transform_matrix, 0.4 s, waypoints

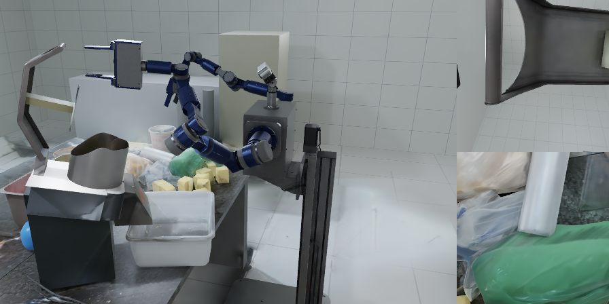R 744 -488 443, 43 -7 -90, -17 -99 0, 86. L 587 493 811, 95 31 9, 9 0 -100, 84. Base. Head 13 37. Camera -233 1670 985, 26 -90 -34, -96 -28 0
right matrix: 0.890 -0.166 0.425 0.744 -0.149 -0.986 -0.074 -0.488 0.432 0.003 -0.902 0.443; gripper: 0.086
left matrix: 0.309 0.094 0.946 0.587 -0.951 0.000 0.310 0.493 0.029 -0.996 0.089 0.811; gripper: 0.084
base: 0.000 0.000 0.000
head: 0.225 0.646

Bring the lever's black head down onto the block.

right matrix: 0.890 -0.167 0.425 0.743 -0.149 -0.986 -0.074 -0.488 0.431 0.003 -0.902 0.443
left matrix: 0.274 0.116 0.955 0.637 -0.961 0.075 0.267 0.512 -0.041 -0.990 0.132 0.846; gripper: 0.077
head: 0.224 0.643
